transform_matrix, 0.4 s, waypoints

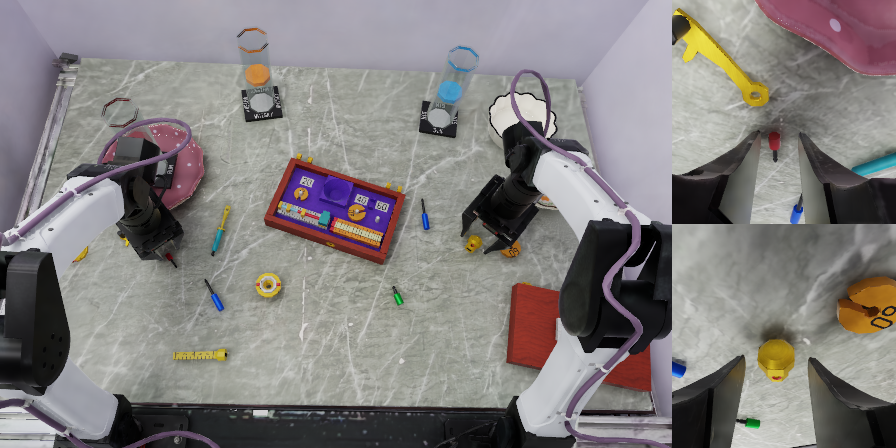R 351 -290 26, 0 1 -100, -65 -76 -1, 47. L 316 285 21, 14 11 -98, 64 -77 0, 30. Camera 11 12 851, 40 -4 -92, 1 -100 5
right matrix: 0.758 -0.652 0.002 0.351 -0.652 -0.758 0.011 -0.290 -0.006 -0.009 -1.000 0.026; gripper: 0.047
left matrix: 0.759 0.636 0.139 0.316 0.627 -0.771 0.109 0.285 0.177 0.004 -0.984 0.021; gripper: 0.030

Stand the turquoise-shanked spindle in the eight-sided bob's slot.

right matrix: 0.763 -0.647 -0.003 0.353 -0.647 -0.763 0.002 -0.291 -0.004 0.000 -1.000 0.020; gripper: 0.046
left matrix: 0.757 0.638 0.142 0.312 0.628 -0.770 0.111 0.287 0.180 0.005 -0.984 0.016; gripper: 0.029
